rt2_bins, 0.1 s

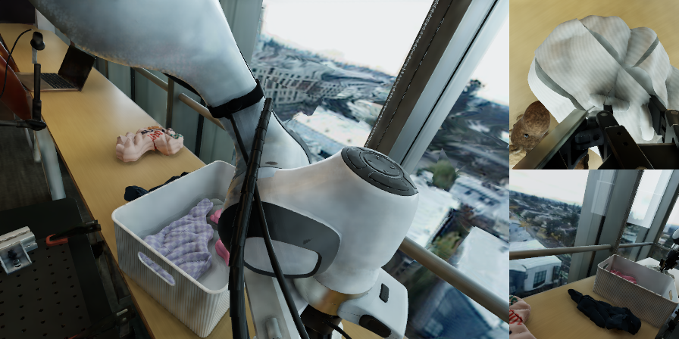R 569 -338 131, 14 0 -99, 37 93 6, 38. Camera 304 -414 552, 61 63 -49, 78 -58 22

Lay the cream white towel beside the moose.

0 127 128 123 128 130 129 255
